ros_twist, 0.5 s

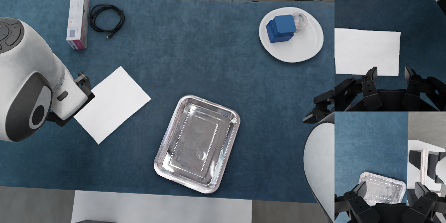R 319 -293 298, -3 3 -100, -100 0 3, 85. L 402 213 129, 0 0 -100, -78 62 0, 50. Camera 208 -41 794, 29 3 -96, 9 -100 0

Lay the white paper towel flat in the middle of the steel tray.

right_twist: {linear: {x: -0.001, y: -0.004, z: 0.000}, angular: {x: 0.00, y: 0.00, z: 0.00}}
right_gripper: {position: 0.085}
left_twist: {linear: {x: 0.001, y: -0.001, z: -0.018}, angular: {x: 0.00, y: 0.00, z: -0.03}}
left_gripper: {position: 0.050}
